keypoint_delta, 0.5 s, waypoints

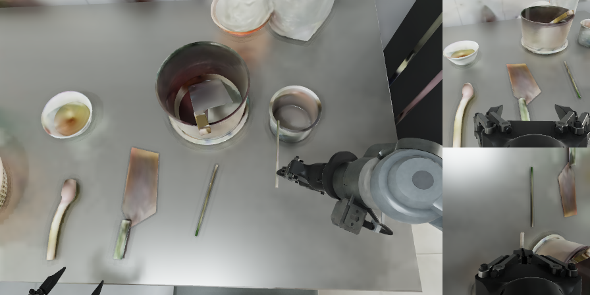R 74 694 180, -44 85 28, -82 -51 27, 4. L -338 713 -27, 24 60 76, 96 -2 -28, 89. Camera 878, -7 94 33, 100 7 0

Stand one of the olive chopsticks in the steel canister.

R544489565470488493483489497
